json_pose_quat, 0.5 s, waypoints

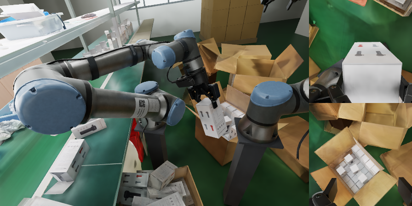R 376 -311 1176, 51 1 -86, 0 -100 -1, 88. L -20 -31 888, -24 -35 -91, 51 75 -42, 70. Camera -566 5 1314, 76 29 -59, 26 -96 -13
{"right": {"position": [0.376, -0.311, 1.176], "rotation": [0.003, -0.965, 0.003, -0.263], "gripper": 0.088}, "left": {"position": [-0.020, -0.031, 0.888], "rotation": [0.064, -0.289, -0.933, 0.207], "gripper": 0.070}}

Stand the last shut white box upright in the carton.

{"left": {"position": [0.144, -0.042, 0.803], "rotation": [0.082, -0.369, -0.904, 0.199]}}
